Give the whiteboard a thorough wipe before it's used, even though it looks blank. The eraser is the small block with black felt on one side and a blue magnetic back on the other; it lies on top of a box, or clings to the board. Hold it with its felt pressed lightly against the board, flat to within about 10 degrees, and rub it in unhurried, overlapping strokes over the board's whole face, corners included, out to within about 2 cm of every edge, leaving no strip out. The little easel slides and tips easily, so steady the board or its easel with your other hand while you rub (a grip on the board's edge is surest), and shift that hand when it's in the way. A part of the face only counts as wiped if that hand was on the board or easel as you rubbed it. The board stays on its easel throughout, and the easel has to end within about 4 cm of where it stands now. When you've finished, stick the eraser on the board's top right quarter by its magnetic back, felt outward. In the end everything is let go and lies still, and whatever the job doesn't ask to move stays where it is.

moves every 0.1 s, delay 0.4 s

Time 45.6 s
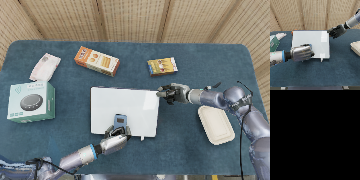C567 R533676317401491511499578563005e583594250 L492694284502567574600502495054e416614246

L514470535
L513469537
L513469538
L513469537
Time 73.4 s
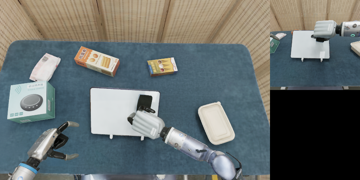C567 R517674292492594534402487512053e600637205 L456665266590543507490505599093e386601178

R499507505e498500507
R498503503
hold
hold
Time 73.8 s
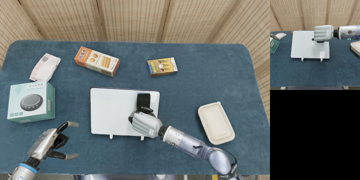C567 R518678296501589545400498505053e597639207 L456665266590543507490505599093e386601178

hold
hold
R500501501
R501503502
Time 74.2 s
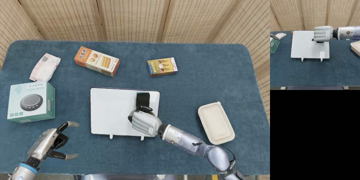C567 R518680297500589545400498504053e597639208 L456665266590543507490505599093e386601178

R500504503
R499505504
R498503503
R499503503
R499503503
R499503502e501497504
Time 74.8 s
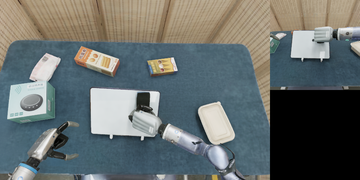C567 R518681298501589545400499504053e596639209 L456665266590543507490505599093e386601178

R498501501e503496504
hold
hold
hold
